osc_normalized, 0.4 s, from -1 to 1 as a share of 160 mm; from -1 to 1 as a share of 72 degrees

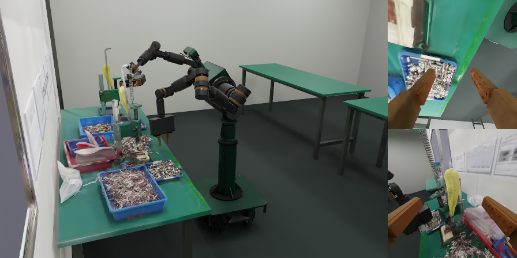R 698 120 398, 37 92 -7, 91 -38 -15, 72. L 553 350 115, -4 10 -99, -95 -32 0, 44. Base. Camera 954 2085 845, -30 -89 -34, -95 32 0

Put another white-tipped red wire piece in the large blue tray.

[0.002, 0.002, 0.002, 0.000, 0.000, 0.000, -0.99, -0.008, -0.690, -0.057, -0.037, -0.021, 0.377, -0.21, 0.000, 0.000, 0.000]
